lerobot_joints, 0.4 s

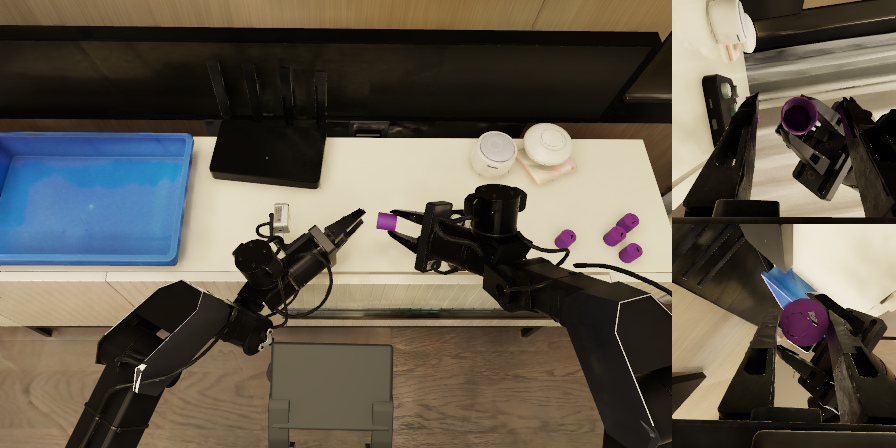R joints 17 109 -82 -17 27 105, 515 -99 120, 52 70 -49, -75 10 -65, 27. L joints -38 137 -85 -77 -19 -67, 522 -35 114, 66 -74 11, -15 2 99, 46. Camera 150 1 854, 44 0 -90, 3 -100 2
{"right_j1.pos": 17.2, "right_j2.pos": 109.1, "right_j3.pos": -81.8, "right_j4.pos": -16.6, "right_j5.pos": 26.9, "right_j6.pos": 105.0, "right_grip.pos": 26, "left_j1.pos": -37.7, "left_j2.pos": 136.8, "left_j3.pos": -84.9, "left_j4.pos": -76.8, "left_j5.pos": -19.5, "left_j6.pos": -67.5, "left_grip.pos": 46}

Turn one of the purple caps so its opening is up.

{"right_j1.pos": 17.2, "right_j2.pos": 109.1, "right_j3.pos": -81.8, "right_j4.pos": -16.6, "right_j5.pos": 26.9, "right_j6.pos": 105.0, "right_grip.pos": 19, "left_j1.pos": -39.2, "left_j2.pos": 137.7, "left_j3.pos": -87.1, "left_j4.pos": -75.1, "left_j5.pos": -18.1, "left_j6.pos": -67.0, "left_grip.pos": 46}
